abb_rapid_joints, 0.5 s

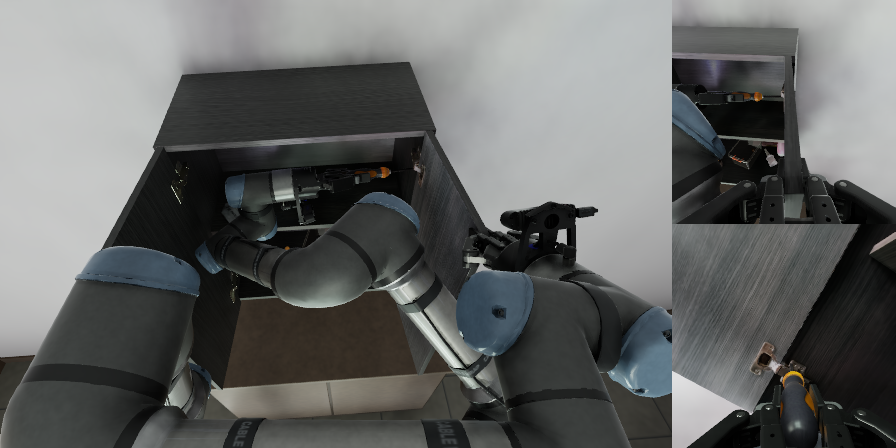R joints -44 -144 -67 29 -43 151, 583 -145 559, 6 -100 2, 87 5 -49, 31. L joints -5 -75 71 -70 -33 -109, 308 -305 670, 85 8 -53, 9 -100 0, 17. Camera -44 -53 1156, 63 -2 -78, -6 -100 -3
T_ROB_R: MoveAbsJ [-43.5,-143.6,-67.4,29.5,-42.8,151.0], vmax, fine, tool0;
T_ROB_R: g_MoveTo 30.7;
T_ROB_L: MoveAbsJ [-4.9,-75.1,71.4,-70.2,-33.5,-109.4], vmax, fine, tool0;
T_ROB_L: g_MoveTo 16.6;

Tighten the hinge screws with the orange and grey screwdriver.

T_ROB_R: MoveAbsJ [-40.2,-138.4,-77.1,34.9,-44.7,83.2], vmax, fine, tool0;
T_ROB_R: g_MoveTo 13.0;
T_ROB_L: g_MoveTo 4.2;
